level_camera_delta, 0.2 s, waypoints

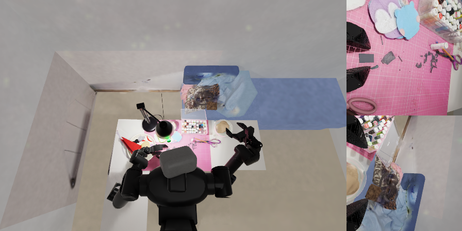R 436 1154 315, -34 56 75, 91 -1 42, 92. L -65 1384 153, 69 72 12, 17 0 -98, 34. Camera 1394, -1 95 32, 100 1 0

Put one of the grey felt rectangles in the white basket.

L501500500500500500499
